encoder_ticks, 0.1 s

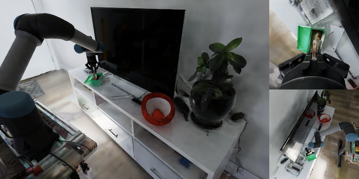R joints -167 -37 68 -120 -90 -21, 723 302 330, -2 0 -100, 56 -83 -1, 12. Camera -174 -625 882, 74 43 -53, 47 -88 -5
145,1624,2822,683,1025,1808,12

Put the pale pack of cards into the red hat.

145,1605,2818,698,1025,1808,0
